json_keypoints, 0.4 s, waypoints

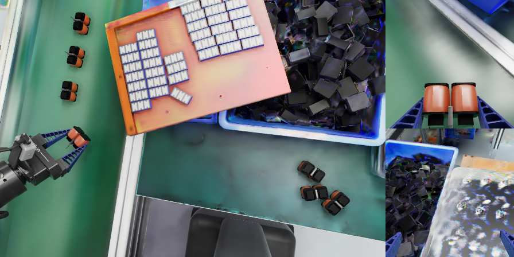R 442 -321 329, 80 22 -56, 26 -97 -2, 103. L 279 458 58, 66 -48 -58, -59 -81 0, 55. Camera 300 38 700, 7 18 -98, 14 -98 -17
{"right": {"points": [346.4, -347.3, 396.3, 426.0, -261.0, 329.7, 457.9, -380.2, 327.7]}, "left": {"points": [199.9, 515.5, 127.5, 256.4, 427.3, 57.9, 300.9, 487.7, 57.9]}}

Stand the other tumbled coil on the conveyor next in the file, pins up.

{"left": {"points": [199.3, 512.8, 134.6, 260.9, 434.3, 61.0, 297.5, 485.1, 64.2]}}
